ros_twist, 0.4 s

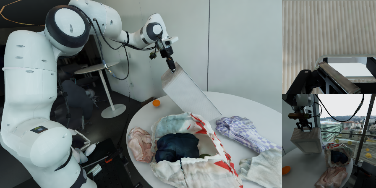R 703 172 355, 20 -15 -97, 58 81 -1, 70. Camera 190 -397 564, 37 84 -39, 86 -47 -20

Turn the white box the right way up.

twist: {linear: {x: -0.098, y: 0.070, z: -0.037}, angular: {x: -0.14, y: -0.21, z: 0.00}}
gripper: {position: 0.088}
